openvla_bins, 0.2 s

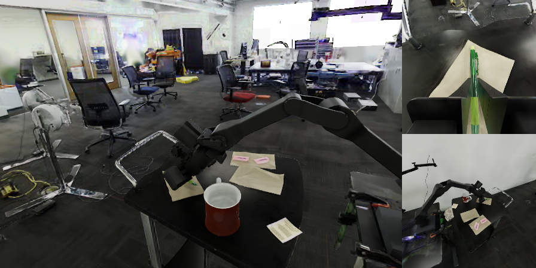R -62 140 723, -47 51 72, 66 -33 67, 7. Camera 453, -4 -91 -41

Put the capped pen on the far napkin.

128 133 129 128 128 128 5
